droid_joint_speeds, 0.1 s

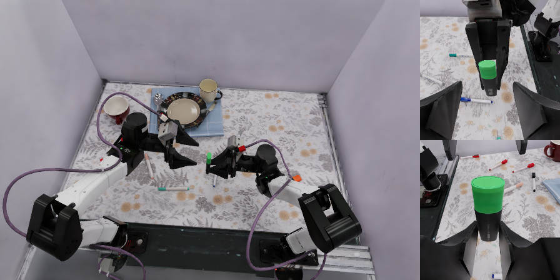R joints 28 86 32 55 -59 6, 239 -5 175, 4 100 -1, 99 -4 -10, 25. L joints -20 73 48 12 70 10, 244 46 251, 0 -100 -8, -100 -1 4, 66. Camera -132 -20 943, 53 2 -85, 7 -100 1

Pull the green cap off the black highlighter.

[0.00, 0.07, 0.03, 0.13, -0.02, 0.06, 1.00, -0.32, 0.18, 0.05, 0.34, -0.42, -0.23, 0.28]
